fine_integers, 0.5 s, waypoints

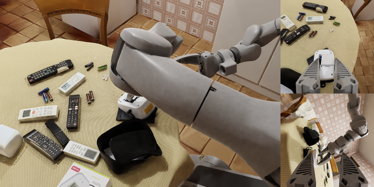R 454 -117 161, 40 92 -1, 35 -14 93, 119. L 573 -17 69, 35 2 -94, 5 -100 0, 66. Camera 90 507 865, 44 -50 -75, -75 -66 0
45436,-11725,16107,8573,20546,21935,11903,57268,-1705,6916,-30837,-774,-5500,6577

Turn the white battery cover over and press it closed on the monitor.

45428,-11731,16097,8579,20553,21935,11995,57304,-1829,6905,-30824,-784,-5557,4571
